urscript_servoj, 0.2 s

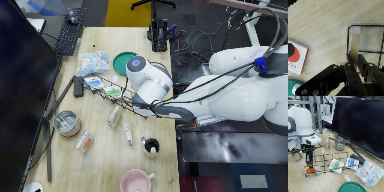R joints 101 49 -84 -150 58 130 -6, 380 9 104, -9 -18 -98, 45 87 -20, 16. Camera 367 506 972, 2 -50 -87, -100 -3 0
servoj([1.7643, 0.8598, -1.4688, -2.6262, 1.0068, 2.2719, -0.1103])
rq_move(209)

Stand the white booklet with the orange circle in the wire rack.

servoj([1.7399, 0.8438, -1.4479, -2.6248, 1.0193, 2.3017, -0.1414])
rq_move(254)
